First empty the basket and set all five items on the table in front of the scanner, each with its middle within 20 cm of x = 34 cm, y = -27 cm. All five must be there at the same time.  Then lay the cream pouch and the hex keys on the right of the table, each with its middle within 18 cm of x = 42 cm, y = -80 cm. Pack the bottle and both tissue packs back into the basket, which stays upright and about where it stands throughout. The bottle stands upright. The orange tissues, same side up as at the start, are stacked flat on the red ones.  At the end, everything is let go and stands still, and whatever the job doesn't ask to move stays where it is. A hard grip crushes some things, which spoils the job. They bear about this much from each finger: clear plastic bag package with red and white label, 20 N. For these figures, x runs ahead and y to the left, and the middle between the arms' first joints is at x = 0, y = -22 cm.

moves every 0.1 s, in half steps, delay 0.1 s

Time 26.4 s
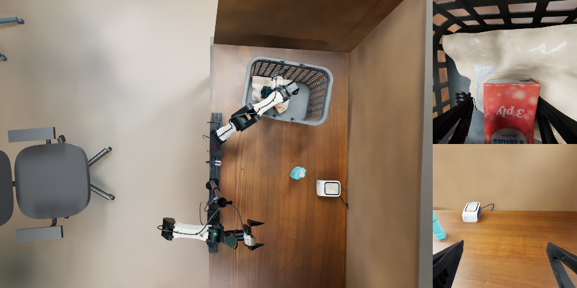C588 R577957141600505504504502400104 L589984331484594529597520487074

L504500496500502502488
L504500496500502502488
L504500496500502502488
L502498498500500500488
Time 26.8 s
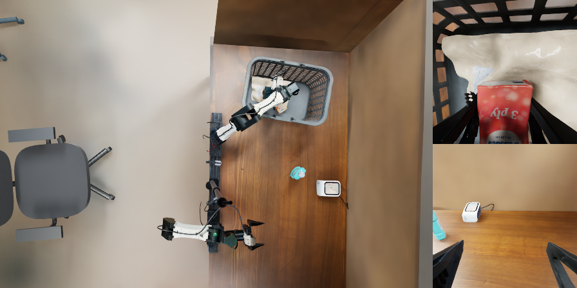C588 R577957141600505504504502400104 L589985330484594529597521487053

L502496500500500500488
L502496502500500500488
L502496502500500498488
L504496502500500498494
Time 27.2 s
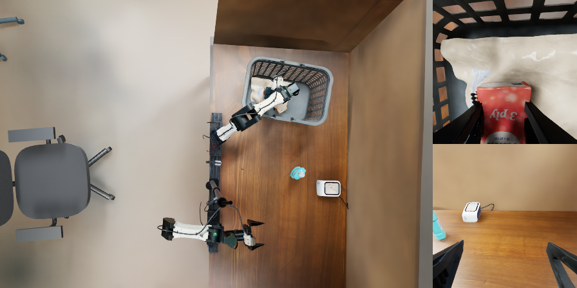C588 R577957141600505504504502400104 L589985330484594529597521487045

L502496502500500498494
L504494502500500498494
L504496502500500498504
L504496502
L502496502
L502496502
L502496502
hold
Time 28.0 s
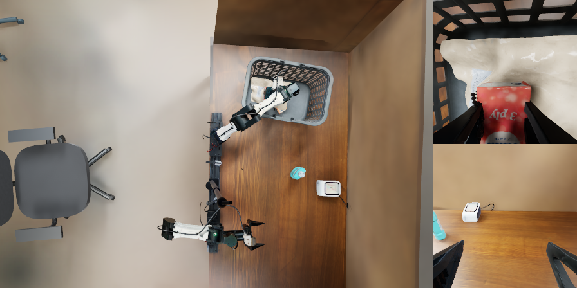C588 R577957141600505504504502400104 L590984331484594530597520487045

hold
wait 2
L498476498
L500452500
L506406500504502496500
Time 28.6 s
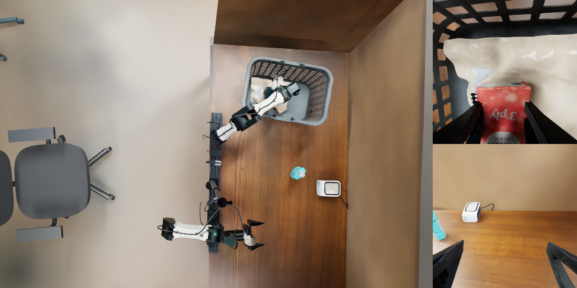C588 R577957141600505504504502400104 L589983330483594528597522486045

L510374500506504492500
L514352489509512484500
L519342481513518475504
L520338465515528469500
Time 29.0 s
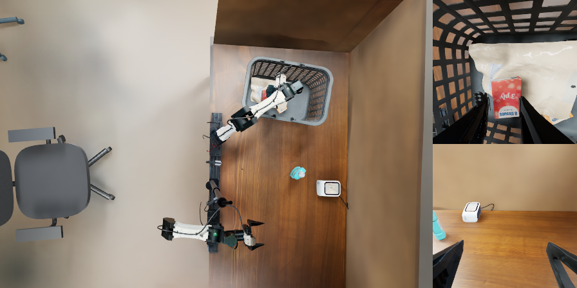C588 R577957141600505504504502400104 L589965329484594529597521485038

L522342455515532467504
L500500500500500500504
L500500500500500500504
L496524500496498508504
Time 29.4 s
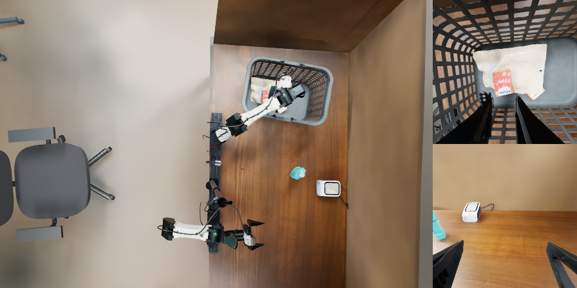C588 R577957141600505504504502400104 L592949326497594534597512477028

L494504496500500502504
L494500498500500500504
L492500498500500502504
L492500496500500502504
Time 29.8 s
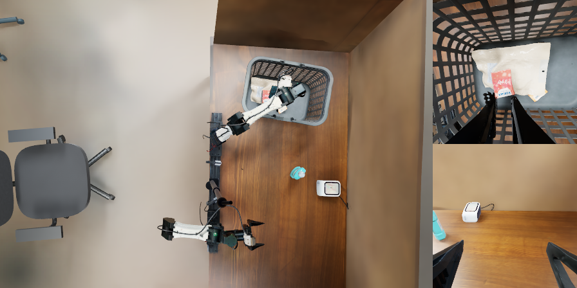C588 R577957141600505504504502400104 L592949326496594534596512477019

L494500498500500500504
L494500498500500500504
L492500496500500502504
L492500496500500502504
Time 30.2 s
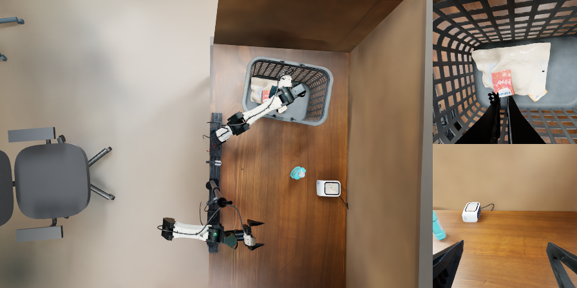C588 R577957141600505504504502400104 L592950326496594534596512477010

L494498498500500500504
L496496500500500500504
L498496500502500500504
L500498500502500498504
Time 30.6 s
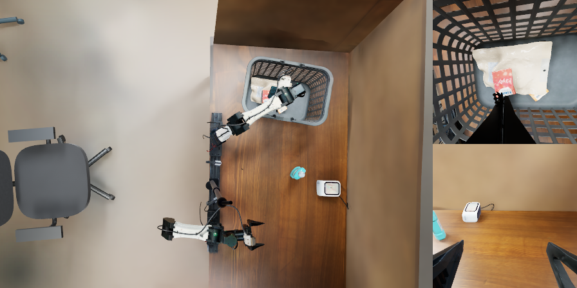C588 R577957141600505504504502400104 L592950326496594534596513477002

L498498500500500500504
hold
hold
L504498502
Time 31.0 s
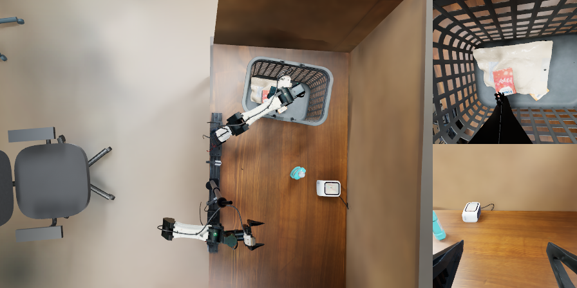C588 R577957141600505504504502400104 L591949325496594534596513477000

L496528502498492506540
L488558503495484514540
L480584499491476522540
L480602501491474522540
L480614503491476524531
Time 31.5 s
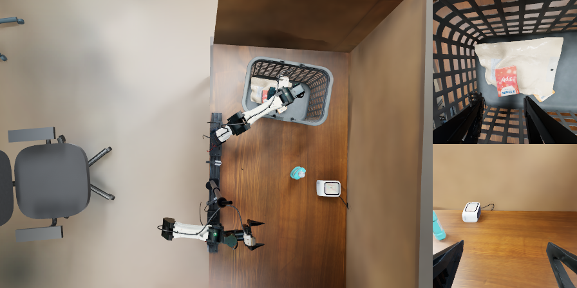C588 R577957141600505504504502400104 L589957324487595530597519483071

L482610505493476520512
L486578507497482516500
L488570507497486512500
L492568508498488508500
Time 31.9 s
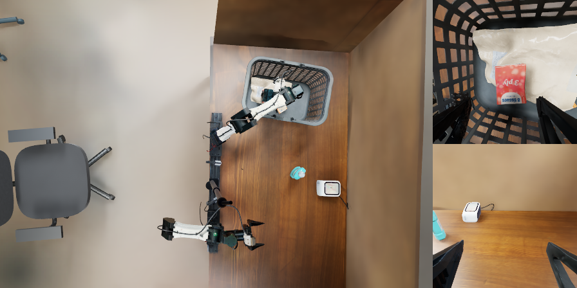C588 R577957141600505504504502400104 L587969324478594526596525490082

L490564506498490508500
L488564505496492510500
L492558506498494508500
L492556506498496508500
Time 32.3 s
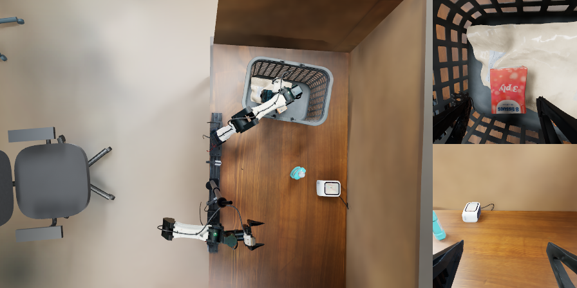C588 R577957141600505504504502400104 L587975324478594526596525492082

L490552504498496508500
L490548504498496508500
L490544504498496508500
L490544504498496508500
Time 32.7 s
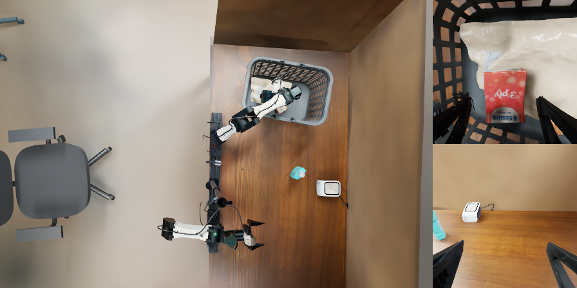C588 R577957141600505504504502400104 L587979324477594526596526492082

L490546504498496508500
L490542504498496508500
L490538502498496508494
L492532504498496506494
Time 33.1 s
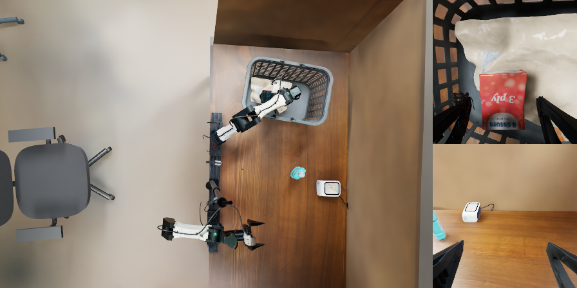C588 R577957141600505504504502400104 L587981324477594526596526492081

L492528504498496506488
L490528504498496506488
L490528502498496506488
L492524502498496506488
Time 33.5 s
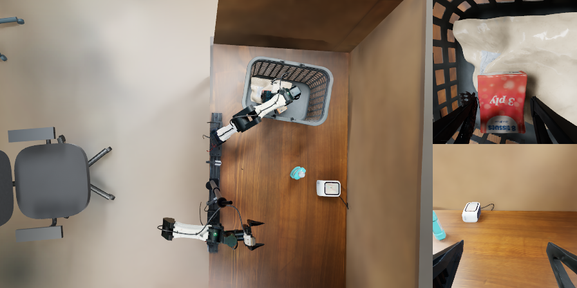C588 R577957141600505504504502400104 L587982324476594525596527492065

L496514502498498504488
L498504502500498502488
L500500502500500500488
L500500502500500500488
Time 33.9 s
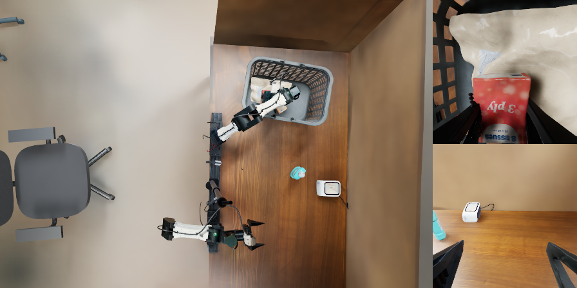C588 R577957141600505504504502400104 L586985324474593524596529493049

L502500502500500500488
L502498500500500500494
L502498500500500500494
L502498500500500500494
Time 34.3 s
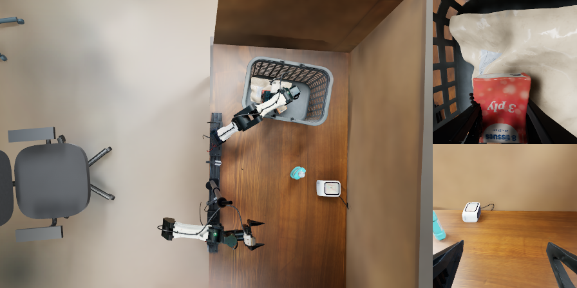C588 R577957141600505504504502400104 L586985325473593524596529494048

L502498500500500500504
hold
L504498502
L504498502
L504498502
L504498502
L504498502
L502498502
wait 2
L500474500
L500448500
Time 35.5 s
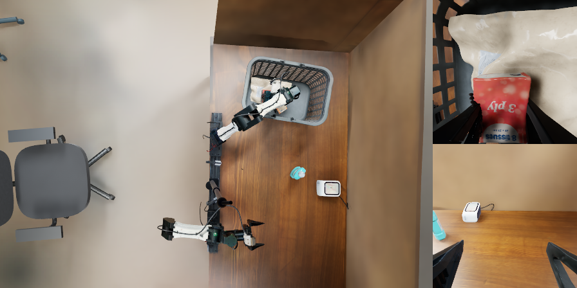C588 R577957141600505504504502400104 L586985325473593524596529494049

L504406498504504494500
L508374498506506490500
L512348489511514479500
L519332485517522467500
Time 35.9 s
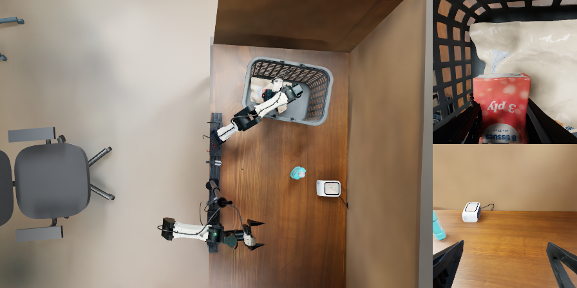C588 R577957141600505504504502400104 L586970325473593524595529493049

L519332473518532461500
L520340463518540461500
L518356451514544465500
L517366443515546467500
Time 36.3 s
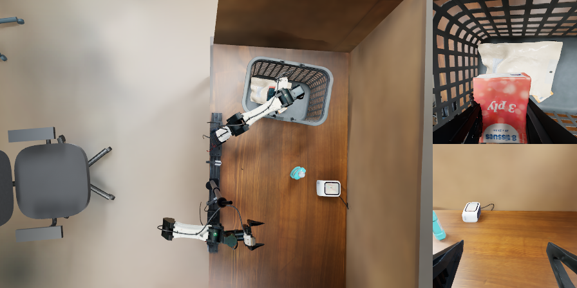C588 R577957141600505504504502400104 L590946323497593537598511482049

L517376429513548467500
L514382419511550469500
L510406407507548476500
L508430402505544480500
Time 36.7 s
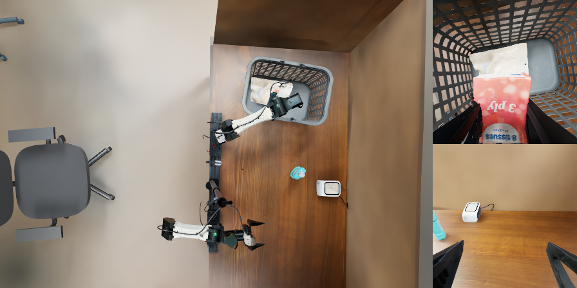C588 R577957141600505504504502400104 L592930315516589542593500464049

L505448400503542486500
L499466424502532490500
L494482422500528494500
L494494414498528498500
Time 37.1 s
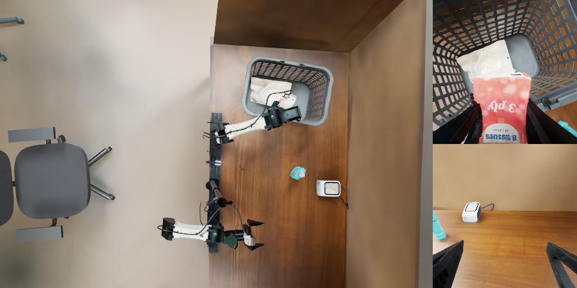C588 R577957141600505504504502400104 L595922301531586540585494447049

L493502400498532500500
L490512402498528502500
L488520404498526504500
L488524410498524504500
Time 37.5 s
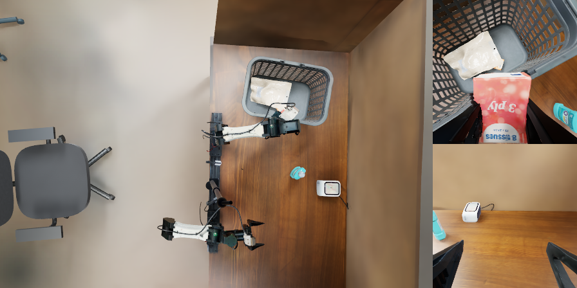C588 R577957141600505504504502400104 L596923288536587534576494435049

L488532416498522504500
L490540420498520504500
L491542424496520504500
L491548428496520506500
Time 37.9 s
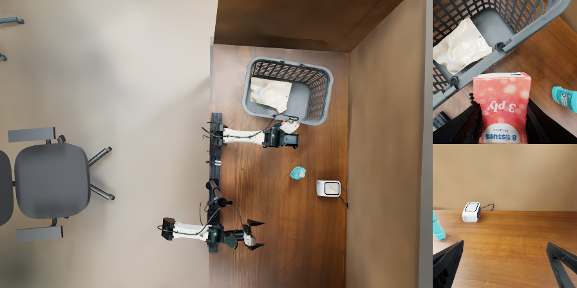C588 R577957141600505504504502400104 L597930272537589528566497425049

L491554430496520506500
L491558432496520508500
L489562434496520508500
L491564434494520510500
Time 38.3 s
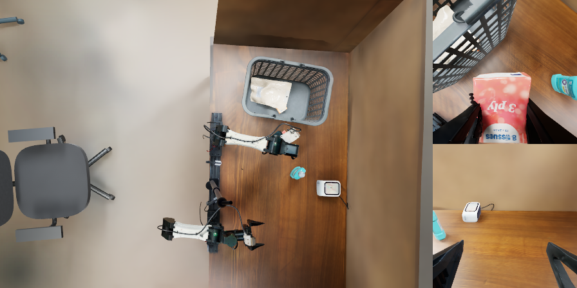C588 R577957141600505504504502400104 L598939262536590525558499419049

L491570434495522512500
L491576434495522512500
L491584434495522514500
L487586437495522516500
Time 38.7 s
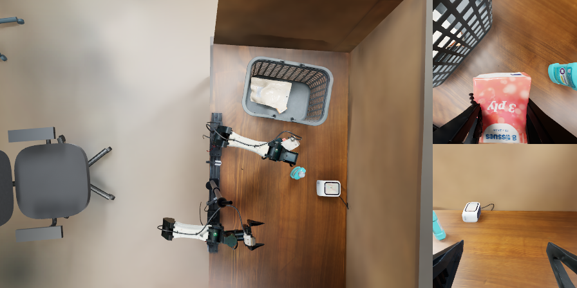C588 R577957141600505504504502400104 L600949253535591520551499414049

L487586437495522516500
L485586439495522516500
L485586439497522516500
L483588443497522516500
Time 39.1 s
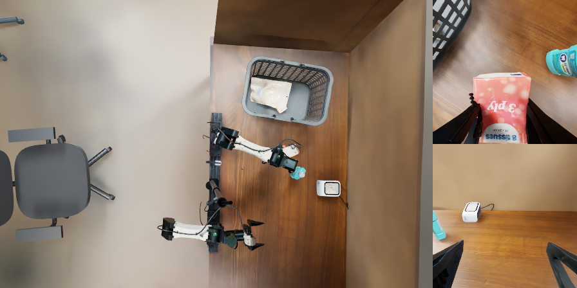C588 R577957141600505504504502400104 L601962245532593516543500410049

L481590445497522516500
L480588447497522516500
L478590451497522514500
L476592455497522514500
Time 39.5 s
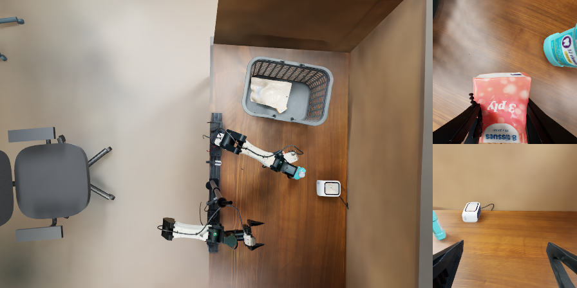C588 R577957141600505504504502400104 L602974237530595512536501407049

L474594459497520514500
L473566471499516512500
L471560475499514512500
L477556479498514508500
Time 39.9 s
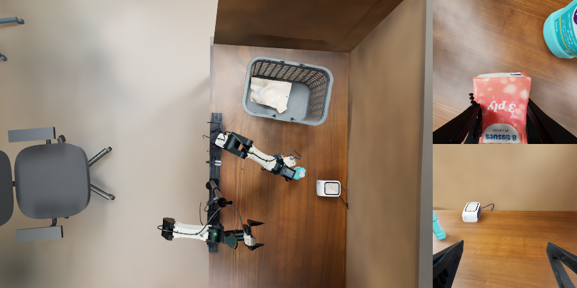C588 R577957141600505504504502400104 L602985233527596510532501405049

L475556481498512508500
L469554487500512510500
L473546489498510508500
L476542491498510508500
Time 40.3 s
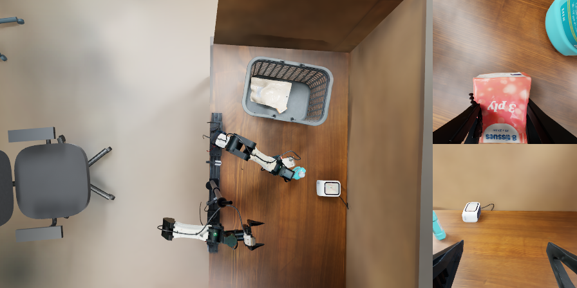C588 R577957141600505504504502400104 L602992232528596510530501405049

L474540493498508508500
L474536493498508508500
L474534493498508508500
L474532493500508508500
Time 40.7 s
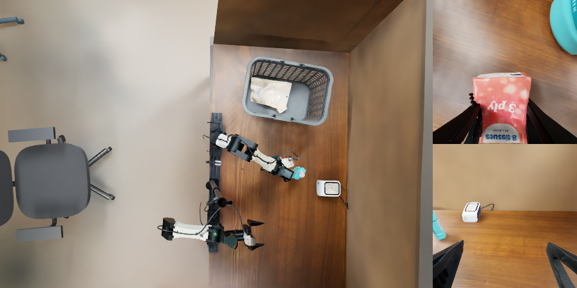C588 R577957141600505504504502400104 L602996232527596509530501405048

L474532493500508508500
L474530495498508506500
L474524495498508506500
L474518495500508508500
